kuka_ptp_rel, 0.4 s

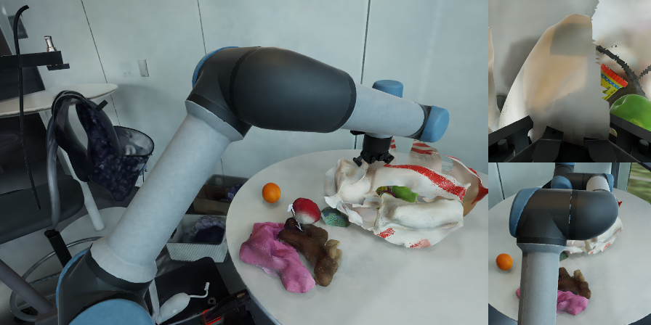R joints -169 -44 63 -111 -86 -64, 738 301 96, 1 7 -100, 97 -26 -1, 1. Camera 106 -241 546, 32 84 -44, 92 -39 -9

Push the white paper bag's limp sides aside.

PTP_REL {A1 4.72, A2 1.56, A3 -3.05, A4 2.20, A5 -1.93, A6 -0.67}
GRIP(0.2)
